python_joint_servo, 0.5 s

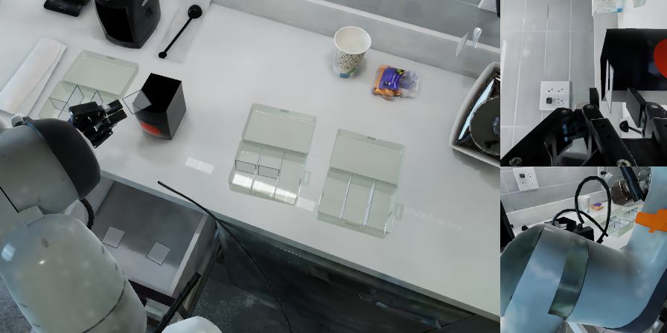R joints 34 31 15 -120 -88 79 60, 533 189 124, 64 -77 1, 1 -1 -100, 30. Camera -1 -151 962, 45 4 -89, 9 -100 0
arm.servo_j([0.599, 0.539, 0.267, -2.088, -1.531, 1.372, 1.045])
arm.gripper.move(0.030)

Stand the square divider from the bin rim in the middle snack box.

arm.servo_j([0.562, 0.517, 0.257, -2.116, -1.562, 1.416, 1.041])
